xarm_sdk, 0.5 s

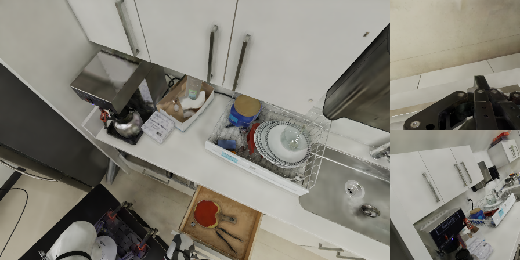R 254 -349 -114, 20 8 -98, -4 100 8, 0. Camera 338 -293 1185, 34 29 -89, 64 -77 -1
arm.set_servo_cartesian([254.1, -349.0, -113.6, 175.6, 11.5, -178.6])
arm.set_gripper_position(3)

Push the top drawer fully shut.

arm.set_servo_cartesian([314.4, -342.3, -122.1, 176.7, 11.8, -179.1])
arm.set_gripper_position(0)
